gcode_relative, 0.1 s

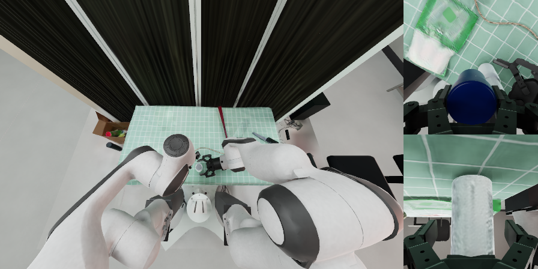R 279 6 58, -22 88 -43, -97 -24 0, 75. L 285 64 230, -3 -1 -100, 56 -83 -1, 44. Camera 216 -4 860, 35 1 -94, 6 -100 1

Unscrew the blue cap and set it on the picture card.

T1 G91 G1 X2.6 Y-11.1 Z4.9 A0.0 B0.0 C0.0 S74.7
T2 G91 G1 X1.8 Y13.3 Z-5.0 A0.0 B0.0 C0.0 S4.2
